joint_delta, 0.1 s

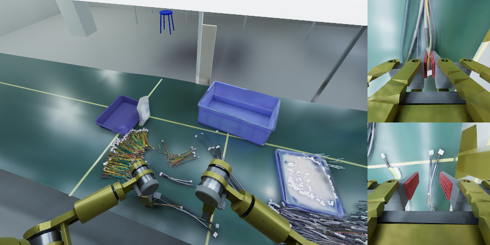R joints -88 110 -151 94 -8 -112 -7, 299 -100 142, 0 0 -100, -92 38 0, 42. L joints -101 -99 146 -72 -4 85 43, 371 160 17, 0 0 -100, -99 15 0, 7. Torso joints 402. Base. Camera 61 -1 928, 69 0 -73, 0 -100 -1

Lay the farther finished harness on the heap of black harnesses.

R500500500500500500500502 L518509507471509511492493 B500500500
